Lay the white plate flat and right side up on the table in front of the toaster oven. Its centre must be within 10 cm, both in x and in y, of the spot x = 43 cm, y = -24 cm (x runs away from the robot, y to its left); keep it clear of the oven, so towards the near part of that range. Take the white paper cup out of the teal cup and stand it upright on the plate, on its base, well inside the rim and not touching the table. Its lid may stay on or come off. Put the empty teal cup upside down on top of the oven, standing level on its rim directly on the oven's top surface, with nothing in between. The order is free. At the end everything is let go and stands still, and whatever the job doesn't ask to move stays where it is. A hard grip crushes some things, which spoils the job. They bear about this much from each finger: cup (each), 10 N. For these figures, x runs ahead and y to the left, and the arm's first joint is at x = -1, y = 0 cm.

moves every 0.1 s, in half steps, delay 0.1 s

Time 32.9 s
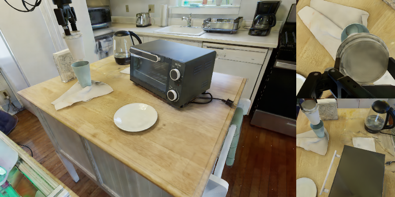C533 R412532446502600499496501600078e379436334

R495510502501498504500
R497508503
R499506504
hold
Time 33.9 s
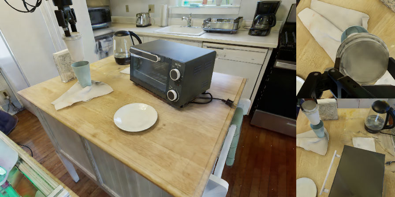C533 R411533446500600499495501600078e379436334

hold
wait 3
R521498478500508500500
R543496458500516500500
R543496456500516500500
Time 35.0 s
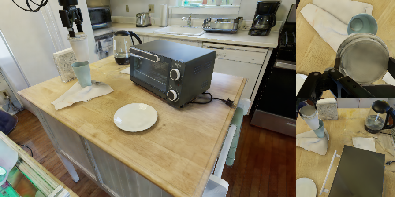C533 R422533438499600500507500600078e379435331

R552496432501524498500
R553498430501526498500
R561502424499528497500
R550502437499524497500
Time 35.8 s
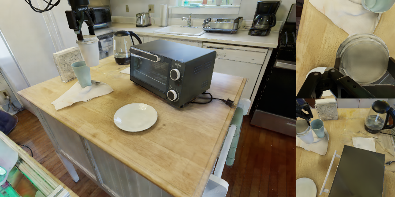C533 R439534421498600500529501596078e376435324

R553506436499526496500
R555506435499526496500
R562506427499530496500
R553506436498524495500
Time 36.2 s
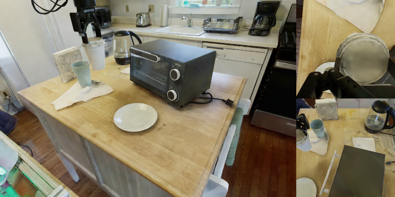C533 R447535413498600501540500592078e376435322

R555506435498524495500
R558506434496526494500
R565508425496528494500
R555506435496524494500
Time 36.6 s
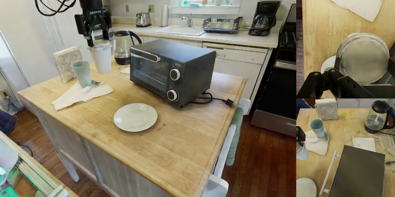C533 R456536404498600502550500587078e376435321

R558506434496524494500
R558506432496526494500
R567508424495528496500
R555508437495524496500
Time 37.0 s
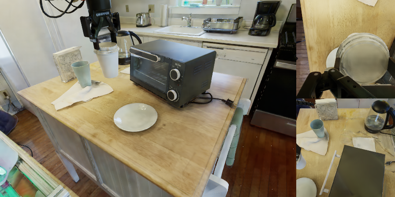C533 R464537396498600502559499580078e376435321

R559510436495524496500
R562514435493526495500
R570518429492530497500
R559516441492524497500
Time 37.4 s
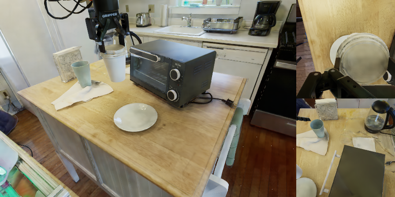C533 R472537387499600503568499573078e378435321

R557532446492528497500
R558546451492532497500
R561560448492536497500
R548580455494536500500
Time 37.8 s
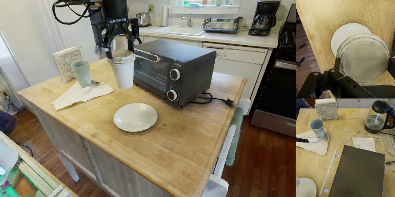C533 R480542380500600503578498563078e381435322

R533594467494534500500
R520604480494534500500
R510582489494526500500
R507578492494522500500
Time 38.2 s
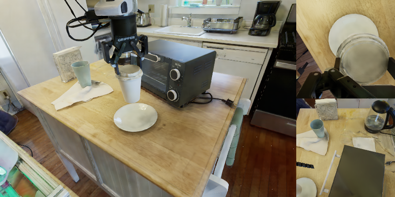C533 R483555376499600502587499550078e388435326

R506568494496520499500
R505564493496518499500
R503558492496516499500
R502546494496514501500
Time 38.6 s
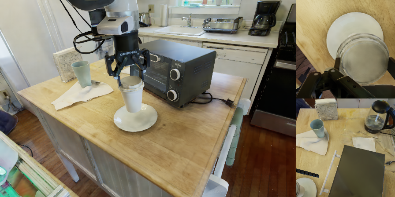C533 R484564376500600502590499543078e393436329

R502538494496510501500
R501532496496506499500
R501528496
R501528496
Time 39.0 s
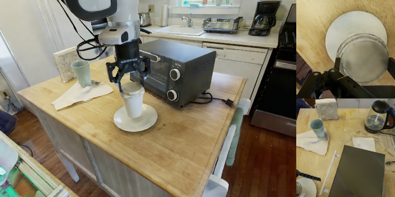C533 R484569376500600501592500540078e396437331

R501526496
R501526498
R499526497
R499520497
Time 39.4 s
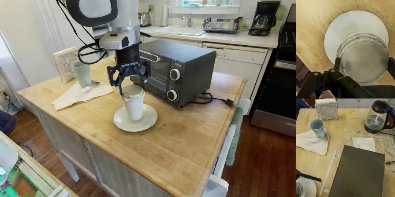C533 R484572376500600501592499540078e398437331

R499514497
R499508497
R499506497
R501504498
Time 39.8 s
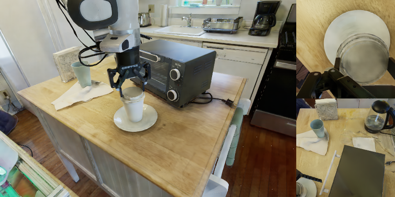C533 R484573375500600501592500539078e399437332

hold
hold
hold
hold
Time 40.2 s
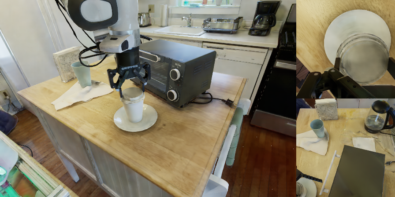C533 R484574375500600500592500539078e399438332

hold
hold
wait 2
R499500502500500500510
R499500502500500500510
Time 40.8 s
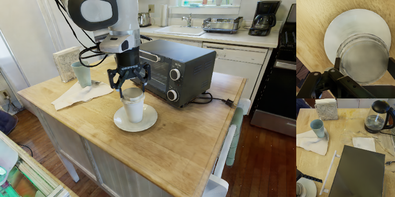C533 R484574375500600500592500539080e399438332

R499500502500500500508
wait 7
R500470500
R500438500
R479412516509500505500
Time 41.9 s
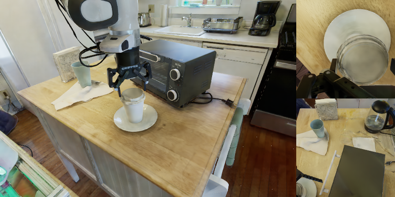C533 R485573376501600500592499539088e397437331

R455392531517500510500
R427412548527500514500
R411438559534496517500
R404466561536496517500
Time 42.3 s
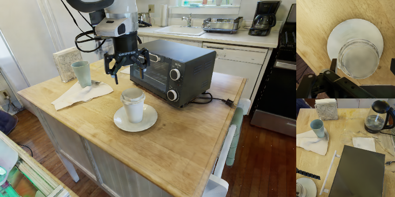C533 R480561382497600509593499537088e391436328

R401484558536494517500
R401488558536494517500
R406488556537496515500
R408484556539496516500
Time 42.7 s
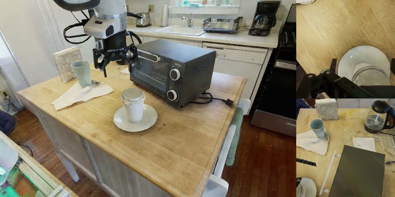C533 R467560391489596525593501537088e386435325

R410482557541496515500
R412482556540496514500
R411482558540496514500
R411482559540496512500
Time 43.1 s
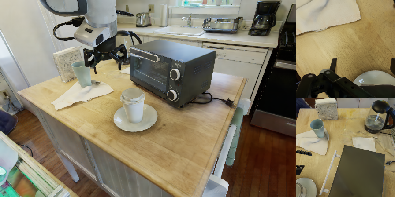C533 R456560400482590541593502538088e383435323

R413480558540498512500
R413480558542498513500
R415482559542498513500
R418482556542498513500
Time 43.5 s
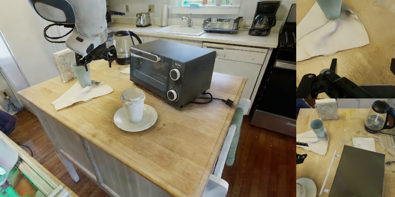C533 R444559410476580555593502538088e382435322

R418490558543498515500
R420496558545498516500
R432502552540498512500
R439520551540498512500
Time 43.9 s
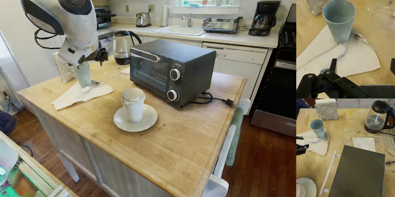C533 R432560418470566569592502538088e383435323

R444534550542498513500
R454538545540500514500
R464552540538500513500
R475558536535502510500
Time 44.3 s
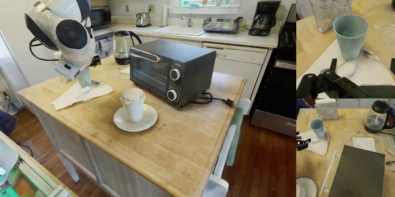C533 R423565424465551578592502540088e390436331

R483558534533502508500
R490552533530502506500
R504536529522502504500
R512528526519504500500
